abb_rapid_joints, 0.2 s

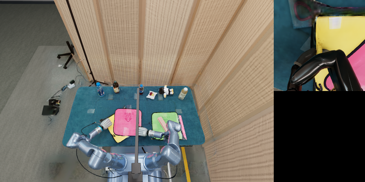R joints 63 -99 -24 -72 -89 64 -45, 302 -60 3, 1 2 -100, 6 100 2, 9, tips -25 100 101, -44 115 130, -48 85 91, -60 85 75, -70 83 58. L joints -32 -84 2 -64 103 57 26, 373 286 14, 0 0 -100, 57 -82 0, 8, tips 26 98 106, 50 109 129, 49 82 88, 57 80 67, 73 82 57. Camera -132 4 1418, 55 -2 -83, -1 -100 1
T_ROB_R: MoveAbsJ [62.5,-98.6,-23.5,-72.5,-89.3,64.1,-44.9], vmax, fine, tool0;
T_ROB_R: g_MoveTo 8.5;
T_ROB_R: Set_thumb [-24.8,100.4,101.3];
T_ROB_R: Set_index [-44.3,115.4,130.0];
T_ROB_R: Set_middle [-48.1,85.4,91.1];
T_ROB_R: Set_ring [-60.1,84.7,75.5];
T_ROB_R: Set_little [-70.3,82.8,58.0];
T_ROB_L: MoveAbsJ [-31.6,-84.1,2.0,-63.8,103.3,57.0,25.7], vmax, fine, tool0;
T_ROB_L: g_MoveTo 7.8;
T_ROB_L: Set_thumb [26.4,97.8,106.3];
T_ROB_L: Set_index [49.7,109.0,128.7];
T_ROB_L: Set_middle [49.1,82.3,87.5];
T_ROB_L: Set_ring [56.7,80.4,66.8];
T_ROB_L: Set_little [73.3,81.8,56.8];

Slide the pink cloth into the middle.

T_ROB_R: MoveAbsJ [62.7,-98.6,-23.6,-72.8,-89.2,63.8,-44.9], vmax, fine, tool0;
T_ROB_R: g_MoveTo 0.0;
T_ROB_L: g_MoveTo 0.0;
T_ROB_L: Set_thumb [26.5,97.6,106.7];
T_ROB_L: Set_index [49.7,108.7,128.6];
